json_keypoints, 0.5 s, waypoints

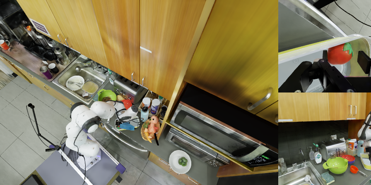R 329 -30 39, -40 24 -89, -54 72 44, 56. Camera 65 -488 1566, 38 32 -87, 63 -77 0
{"arm": {"points": [376.3, -58.8, 145.2, 349.3, -57.3, 22.2, 308.0, -2.7, 55.5]}}

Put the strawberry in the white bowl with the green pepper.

{"arm": {"points": [376.9, -63.5, 135.7, 340.7, -48.8, 20.8, 320.8, -23.0, 36.1]}}
